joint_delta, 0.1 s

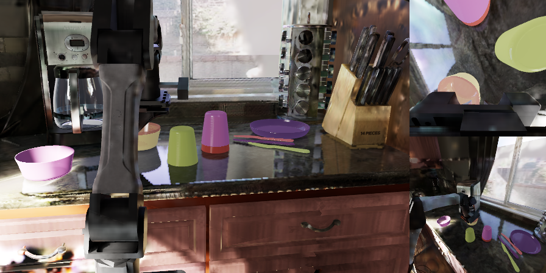R joints -5 118 111 -72 0 90, 446 3 66, 20 -2 -98, -98 9 -20, 30. Camera -456 -73 298, 96 -11 -27, -12 -99 0

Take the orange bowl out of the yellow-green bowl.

R501497495505502500495
